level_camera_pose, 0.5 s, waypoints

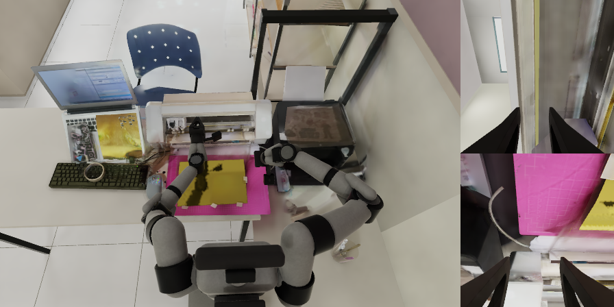R 161 1020 568, -4 91 41, -100 0 -9, 46. L -137 988 755, -5 0 100, 0 100 0, 27. Camera 1206, 1 86 51, 100 -2 0
R540755392496591541400500491046 L466747439495500600500600500027

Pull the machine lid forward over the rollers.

R540755392495591540400499491048 L465746443495500600500600500009
